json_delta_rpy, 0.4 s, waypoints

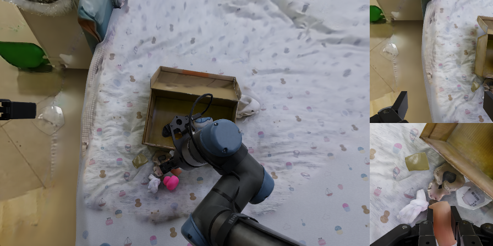R 402 61 125, 13 39 -91, 59 -77 -24, 22. L 377 349 460, 50 -1 -86, 0 -100 1, 88. Camera 118 9 921, 47 2 -88, 5 -100 0

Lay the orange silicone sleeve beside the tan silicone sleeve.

{"right": {"position": {"x": -2.5, "y": 95.2, "z": -40.7}, "rotation": {"roll": -0.2, "pitch": -0.1, "yaw": 13.1}, "grip": 0.00}}
